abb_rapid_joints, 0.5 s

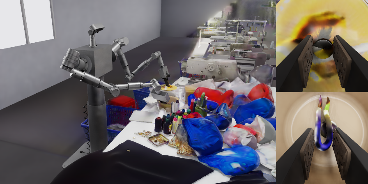R joints 163 -127 -81 -28 17 56 -33, 481 250 57, 20 53 -83, 94 -34 0, 22. L joints 68 102 -102 -114 -8 112 -11, 446 490 166, 34 0 -94, 1 -100 0, 23. Camera 933 -1678 887, -32 88 -34, 94 34 0
T_ROB_R: MoveAbsJ [163.4,-126.8,-81.0,-27.9,16.8,56.4,-33.0], vmax, fine, tool0;
T_ROB_R: g_MoveTo 21.7;
T_ROB_L: MoveAbsJ [68.3,101.5,-102.4,-114.3,-7.6,111.6,-10.7], vmax, fine, tool0;
T_ROB_L: g_MoveTo 22.8;

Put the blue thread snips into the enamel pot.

T_ROB_R: MoveAbsJ [163.4,-126.8,-81.1,-28.0,16.8,56.6,-32.9], vmax, fine, tool0;
T_ROB_R: g_MoveTo 34.6;
T_ROB_L: g_MoveTo 0.0;
